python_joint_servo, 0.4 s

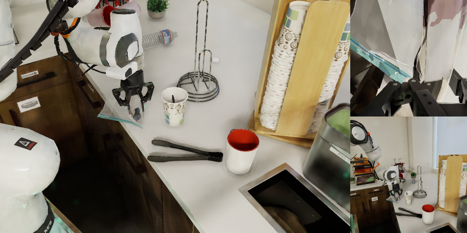R joints 26 21 -5 -131 -2 150 143, 489 181 38, -2 -4 -100, 86 -52 0, 43. Camera -74 -494 768, 56 50 -66, 66 -75 0
arm.servo_j([0.449, 0.370, -0.084, -2.286, -0.026, 2.626, 2.500])
arm.gripper.move(0.043)

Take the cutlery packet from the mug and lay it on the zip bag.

arm.gripper.move(0.065)
